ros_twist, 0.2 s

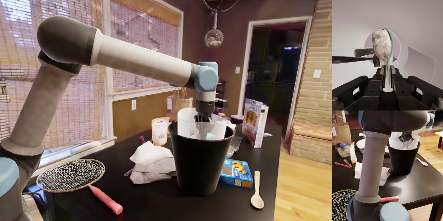R 655 -182 244, 0 0 -100, -42 -91 0, 9. Camera 8 -598 523, 70 68 -22, 71 -71 3

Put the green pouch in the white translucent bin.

twist: {linear: {x: 0.001, y: 0.001, z: 0.004}, angular: {x: 0.00, y: 0.00, z: 0.00}}
gripper: {position: 0.000}
